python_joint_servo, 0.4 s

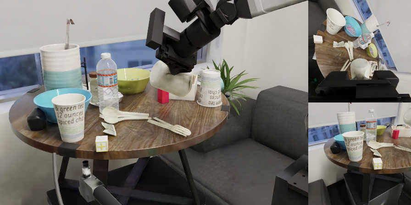R joints 27 80 60 -19 24 -39, 374 86 186, 81 -3 -58, 46 -57 68, 19. Camera -195 672 405, 70 -62 -36, -67 -74 0
arm.servo_j([0.471, 1.397, 1.050, -0.340, 0.410, -0.675])
arm.gripper.move(0.019)

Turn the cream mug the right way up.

arm.servo_j([0.681, 1.535, 1.179, -0.544, 0.826, -1.030])
arm.gripper.move(0.000)
